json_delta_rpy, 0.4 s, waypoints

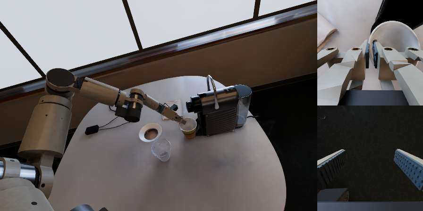R 500 -457 -120, 52 -5 -85, -2 -100 5, 76. L 672 361 85, 44 -28 -85, -30 -94 16, 6. Base. Head 38 45. Camera 251 29 675, 51 57 -64, 57 -78 -25

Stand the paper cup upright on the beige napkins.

{"left": {"position": {"x": -10.0, "y": 19.9, "z": 44.4}, "rotation": {"roll": -0.1, "pitch": 0.0, "yaw": 0.0}, "grip": 0.06}}
